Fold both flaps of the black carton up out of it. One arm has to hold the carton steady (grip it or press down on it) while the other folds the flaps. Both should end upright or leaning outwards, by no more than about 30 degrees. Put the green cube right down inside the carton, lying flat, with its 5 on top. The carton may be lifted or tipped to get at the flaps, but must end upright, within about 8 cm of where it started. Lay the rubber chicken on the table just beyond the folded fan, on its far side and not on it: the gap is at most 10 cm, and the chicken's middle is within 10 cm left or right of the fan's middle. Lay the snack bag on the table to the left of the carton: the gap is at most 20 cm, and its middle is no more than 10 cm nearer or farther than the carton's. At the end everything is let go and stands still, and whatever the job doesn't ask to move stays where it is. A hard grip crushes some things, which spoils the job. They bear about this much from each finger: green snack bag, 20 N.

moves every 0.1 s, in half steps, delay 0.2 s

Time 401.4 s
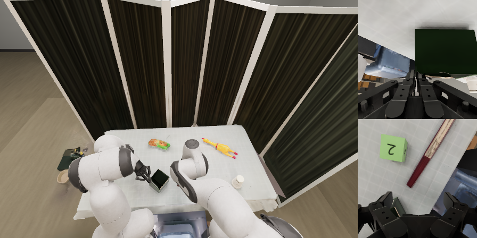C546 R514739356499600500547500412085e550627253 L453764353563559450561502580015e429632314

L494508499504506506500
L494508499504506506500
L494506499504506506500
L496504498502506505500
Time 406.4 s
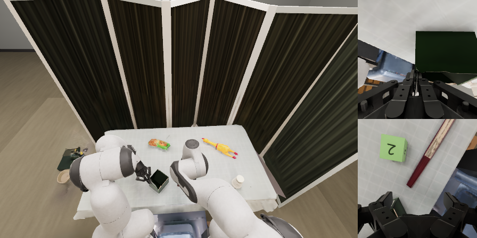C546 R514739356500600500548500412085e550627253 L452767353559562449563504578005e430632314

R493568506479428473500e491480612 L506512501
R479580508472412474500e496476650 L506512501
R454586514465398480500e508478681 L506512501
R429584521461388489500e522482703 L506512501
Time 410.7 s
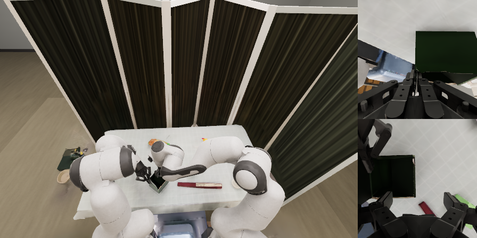C546 R476752367506600508562490578085e568634318 L452767353559562449563504578005e430632314

R489528486497498501500 L506512501
R478552475 L506512501
R473578472 L506512501
R471594472498496504500 L506512501
R474602475497496507500 L506512501
R478602477494496508500 L506512501
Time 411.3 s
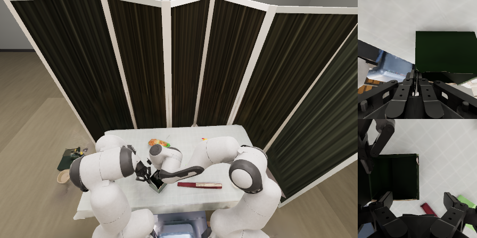C546 R475759365509599509561487578085e564636320 L452767353559562449563504578005e430632314

R482588481491498509500 L506512501
R483578484492498507500 L506512501
R483566488492498507500 L506512501
R483558490495498506500 L506512501
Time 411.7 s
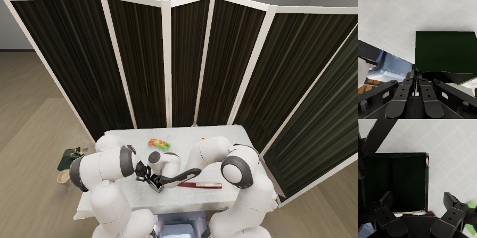C546 R474770363510599510560486579085e560640325 L452767353559562449563504578005e430632314

R481550494495498506500 L506512501
R480540495495500506500 L506512501
R479536497498500505500 L506512501
R479534497500500504500 L506512501
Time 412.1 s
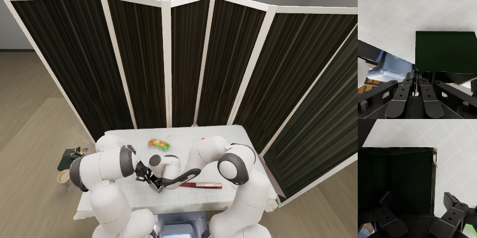C546 R475776363510599510560485579085e558642328 L452767353559562449563504578005e430632314

R481536498501498503500 L506512501
R482538496501498503500 L506512501
R482538496502498501500 L506512501
R482532496 L506512501
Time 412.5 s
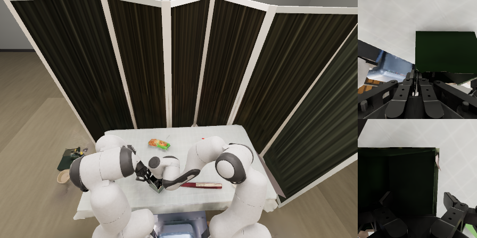C546 R475778363512598513560482578085e557643329 L452767353559562449563504578005e430632314

R483528494 L506512501
R485524495496500505500 L506512501
R486522496496500505500 L506512501
R486522496493500506500 L506512501
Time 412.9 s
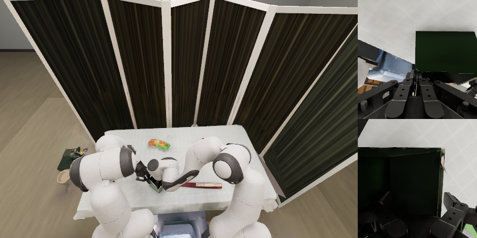C546 R474780363513598516559479578085e555644329 L452767353559562449563504578005e430632314

R486522496493498506500 L506512501
R486520496493498506500 L506512501
R489516495494500504500 L506512501
R491510496 L506512501
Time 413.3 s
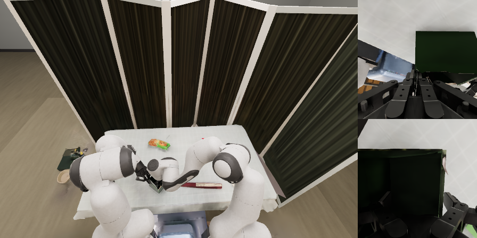C546 R474781363512598515559480578085e555645330 L452767353559562449563504578005e430632314

R494504495 L506512501
R495498496 L506512501
R498494495 L506512501
R498494495 L506512501
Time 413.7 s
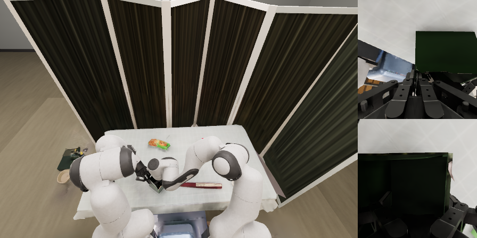C546 R473783363511599513560483578085e555647333 L452767353559562449563504578005e430632314

R498494495 L506512501
R501494498509498495500 L506512501
R502494501515498491500 L506512501
R506494505519498487500 L506512501
R513494506521500483500 L506512501
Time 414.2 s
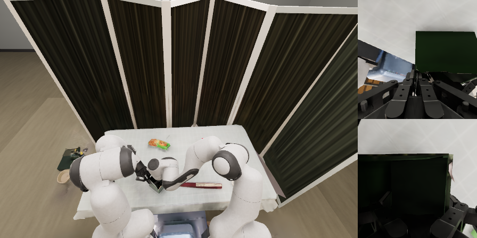C546 R473783364511598515559482579085e555648333 L452767353559562449563504578005e430632314

R519492511519502482500 L506512501
R523490517518502484500 L506512501
R522488514515502487500 L506512501
R519488511511502490500 L506512501
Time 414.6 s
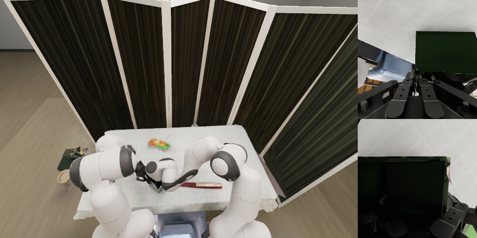C546 R473783366516597521558474577085e553648333 L452767353560562449562504578005e430632314

R520488509510502492500 L506512501
R518488508510502493500 L506512501
R516482507508502493500 L506512501
R517474506508502493500 L506512501
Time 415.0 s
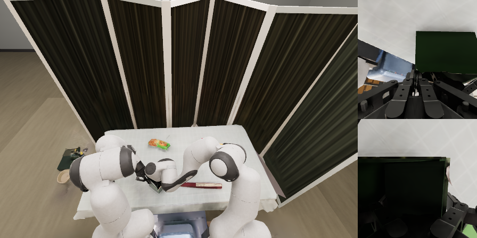C546 R474784366516596522557472577085e552647332 L452767353560562449562504578005e430632314

R514468502504502495500 L506512501
R512466499498502499500 L506512501
R509464495491504505500 L506512501
R508462493487502509500 L506512501
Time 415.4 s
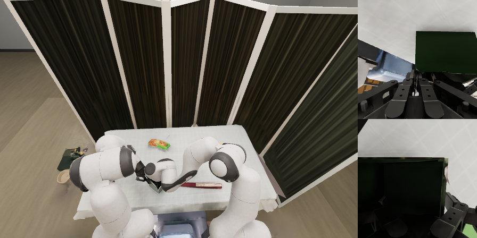C546 R474783366517596523557471577085e552647332 L452767353560562449562504578005e430632314

R505464494483500512500 L506512501
R504466495480498515500 L506512501
R506470496480498515500 L506512501
R509474500480496515500 L506512501
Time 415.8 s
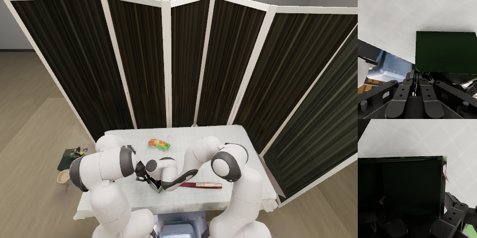C546 R473781364513598515560480577085e555646332 L452767353560562449562504578005e430632314

R511480500479498517500 L506512501
R509484500477498518500 L504512500
R507484499477498518500 L503512499
R507486499476498520500 L500512500
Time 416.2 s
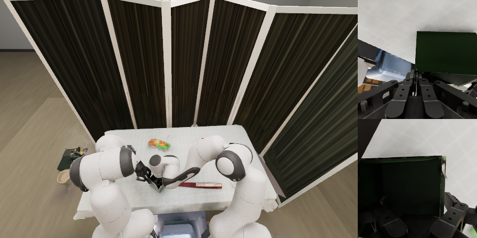C546 R472779363505600506561492579085e560646333 L453767353560562449562504579005e430632314

R506482501476498520500 L500512500
R506482501474498519500 L498512499
R508470501477498516500 L498512499
R511458505481498513500 L498512499
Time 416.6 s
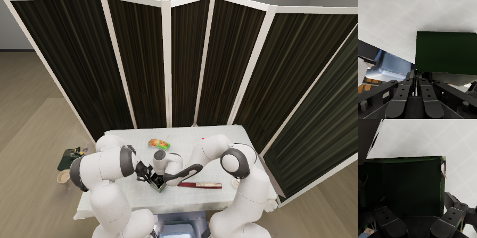C546 R471777362498600497561503579085e565648334 L453767353561561450562504579005e430632314

R518442513494500504500 L498512499
R528428521505500494500 L498512499
R536426532516498485500 L499512497
R546424539522498479500 L499512497
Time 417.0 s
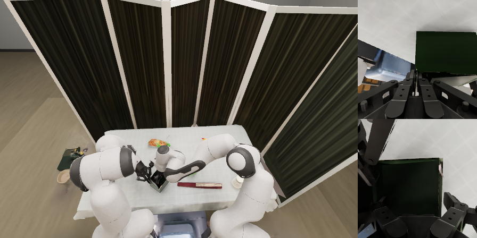C546 R470771362492599491560512579085e571648334 L453767353561562450562504579005e430632314

R556428550527500475500 L499512497
R566432558528502473500 L499512497
R567450557522502475500 L499512497
R559464544515502481500 L499512497
